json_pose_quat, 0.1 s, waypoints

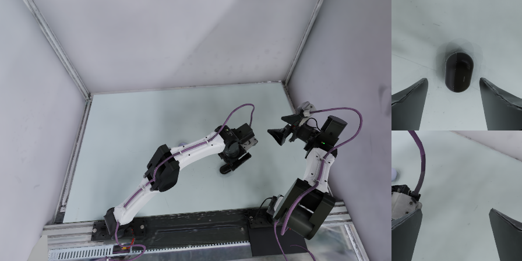R 301 -342 235, 78 62 -13, 62 -78 0, 85. L 239 -158 53, 16 -26 -95, -86 -51 -1, 65. Camera -186 2 956, 56 -3 -83, -7 -100 -2
{"right": {"position": [0.301, -0.342, 0.235], "rotation": [0.218, -0.710, -0.247, -0.622], "gripper": 0.085}, "left": {"position": [0.239, -0.158, 0.053], "rotation": [0.074, 0.858, -0.489, 0.137], "gripper": 0.065}}

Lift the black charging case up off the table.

{"right": {"position": [0.301, -0.342, 0.234], "rotation": [0.225, -0.710, -0.248, -0.619]}, "left": {"position": [0.238, -0.157, 0.056], "rotation": [0.077, 0.857, -0.491, 0.136]}}
